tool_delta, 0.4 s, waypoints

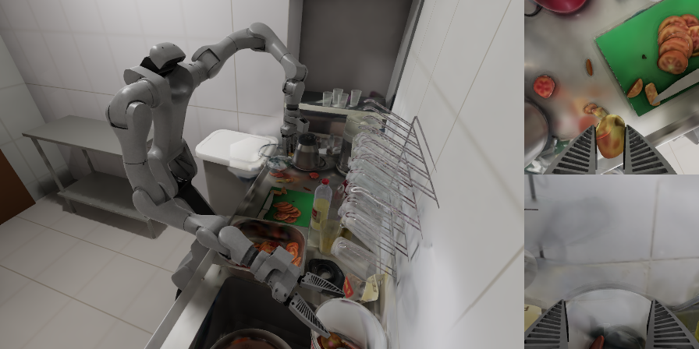R 182 659 338, 83 20 -52, -52 -1 -85, 106. L 143 657 1162, 0 100 1, -74 1 -67, 36. Camera 878, 0 56 83, 100 0 0

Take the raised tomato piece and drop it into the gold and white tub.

R491498461500499500501 L500500500500500500498
